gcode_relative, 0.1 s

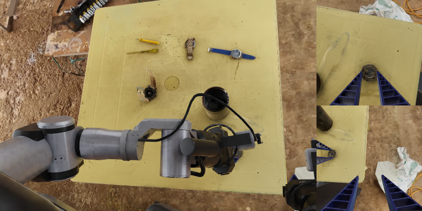R 288 -269 130, 45 22 -87, 42 -91 -1, 49. L 295 -97 17, 25 -40 -88, -85 -53 0, 33. Camera 192 -155 858, 17 36 -92, 39 -88 -28

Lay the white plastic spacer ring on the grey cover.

T1 G91 G1 X0.0 Y0.0 Z0.0 A0.0 B0.0 C0.0 S49.8
T2 G91 G1 X0.4 Y0.2 Z-0.5 A-0.2 B0.0 C0.0 S26.4
